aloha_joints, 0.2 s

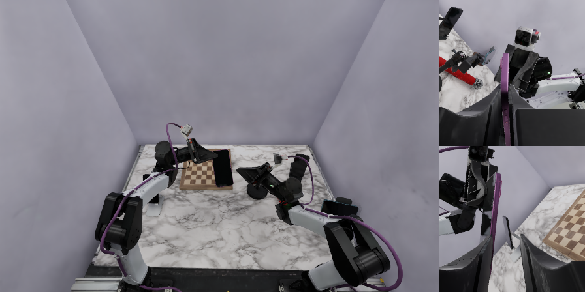R joints 19 88 38 69 -30 53, 361 -66 290, 62 73 28, 68 -31 -67, 32. L joints -13 105 72 50 60 -72, 406 44 330, 27 -95 14, -56 -4 82, 8. Camera -87 21 884, 70 0 -71, 0 -100 -1
[-0.220, 1.827, 1.265, 0.869, 1.046, -1.253, 0.09, 0.332, 1.539, 0.660, 1.208, -0.521, 0.925, 0.37]

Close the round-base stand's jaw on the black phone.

[-0.220, 1.827, 1.265, 0.871, 1.046, -1.253, 0.00, 0.533, 1.437, 0.451, 1.277, 0.129, 0.566, 0.32]
